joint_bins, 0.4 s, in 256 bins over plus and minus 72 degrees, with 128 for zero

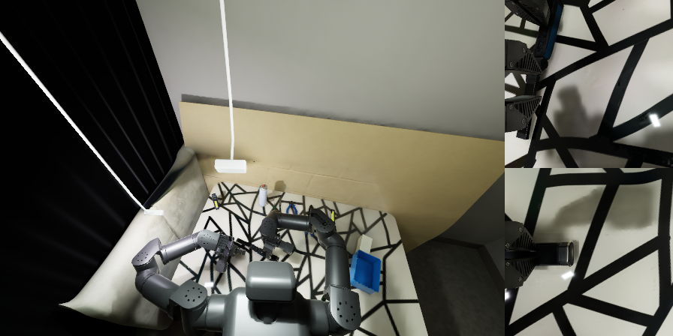R joints -87 -17 107 -86 58 -74 37, 334 -52 42, -3 -5 -100, -90 44 0, 8. L joints -62 65 -78 -125 -52 -40 -48, 333 120 93, 23 -40 -89, 38 88 -30, 28. Camera -68 44 1286, 66 2 -75, 3 -100 0

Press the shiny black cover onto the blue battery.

126 128 128 127 124 128 130 30 128 128 128 128 128 128 128 67
